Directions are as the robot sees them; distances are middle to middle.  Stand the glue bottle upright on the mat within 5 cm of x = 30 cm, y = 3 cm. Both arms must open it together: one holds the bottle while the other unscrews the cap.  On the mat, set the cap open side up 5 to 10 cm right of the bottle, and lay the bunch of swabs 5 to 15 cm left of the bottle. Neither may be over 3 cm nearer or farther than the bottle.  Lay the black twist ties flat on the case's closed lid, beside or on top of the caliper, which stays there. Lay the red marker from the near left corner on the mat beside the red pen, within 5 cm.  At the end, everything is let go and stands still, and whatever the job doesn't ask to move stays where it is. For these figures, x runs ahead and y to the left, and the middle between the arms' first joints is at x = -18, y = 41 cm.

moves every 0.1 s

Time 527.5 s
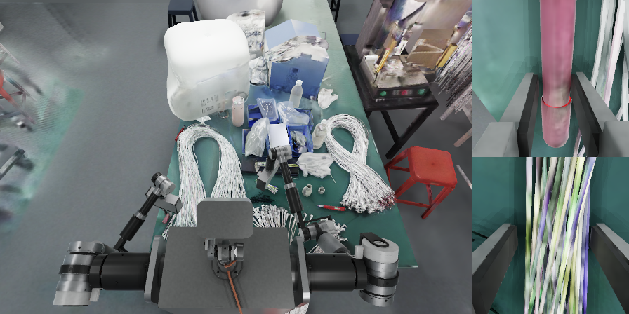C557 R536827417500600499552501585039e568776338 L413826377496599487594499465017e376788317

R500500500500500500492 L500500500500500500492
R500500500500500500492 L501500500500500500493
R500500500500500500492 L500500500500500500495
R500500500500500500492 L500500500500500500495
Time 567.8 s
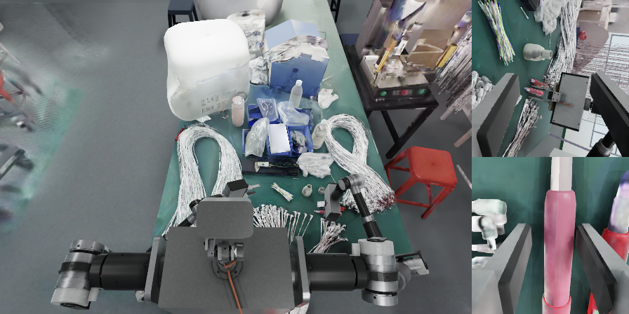C557 R606827380501600499513501599025e643776304 L520784391583537541530407521041e398794304

R500487501
R500487501
R500486501
R500487501
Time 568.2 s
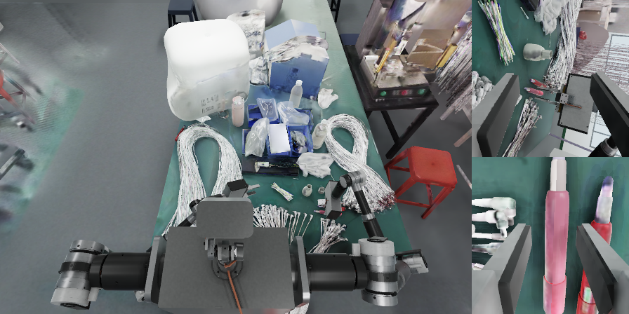C557 R605821380501600499513501599025e643776306 L520784391583537541530407521041e398794304

R500487501
R501487500
R501487501
R500487501
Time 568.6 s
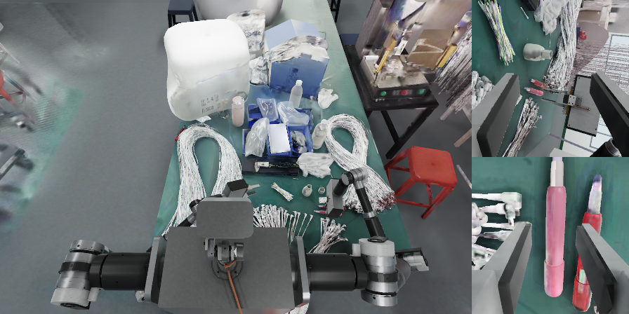C557 R605815380501600499513501599025e644775309 L520784391583537541530407521041e398794304

R500486501
R500487501
R500487501
R500486501
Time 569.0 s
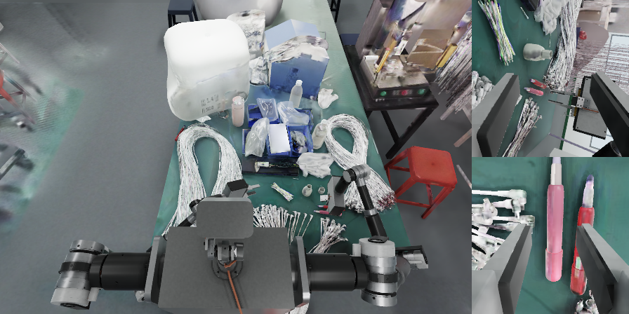C557 R605810380501600499513501599025e644774311 L520784391583537541530407521041e398794304

R501487501
R501494501
R500498500
hold
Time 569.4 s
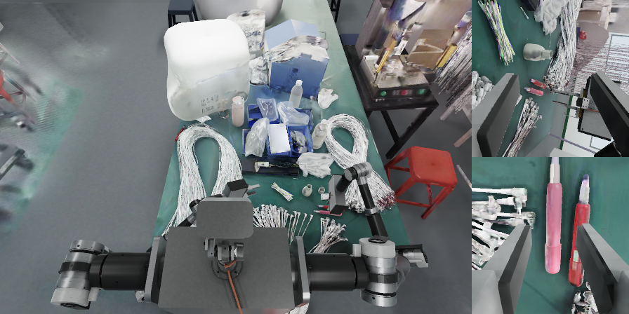C557 R605807380501600500513500599025e644773312 L520784391583537541530407521041e398794304

hold
hold
hold
hold
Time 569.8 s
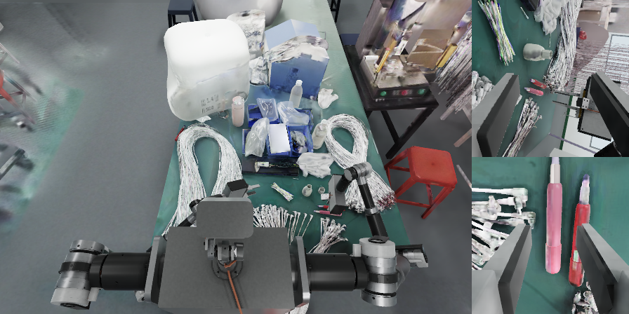C557 R605807380501600500513500599025e644773312 L520784391583537541530407521041e398794304

hold
hold
hold
hold
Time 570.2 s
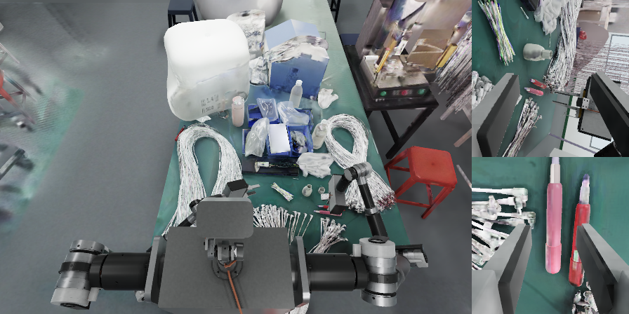C557 R605807380501600500513500599025e644773312 L520784391583537541530407521041e398794304

hold
hold
hold
hold
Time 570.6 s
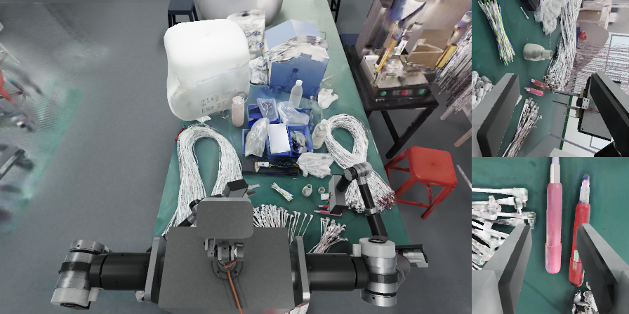C557 R605807380501600500513500599025e644773312 L520784391583537541530407521041e398794304

done
